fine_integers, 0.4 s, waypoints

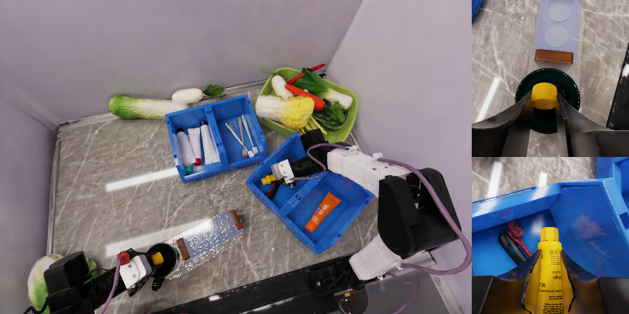R 337 -180 46, 5 87 -50, 96 10 27, 24. L 177 201 122, 30 -81 -50, -94 -34 -1, 28. Camera 140 -4 758, 39 -10 -91, -25 -97 0
33726,-17976,4571,-14190,-18326,-11079,2373,17712,20132,12243,18947,-13378,11078,2799

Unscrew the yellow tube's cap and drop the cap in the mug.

33461,-17822,4399,-14168,-18282,-10833,0,17419,20066,12126,18947,-13321,10979,0
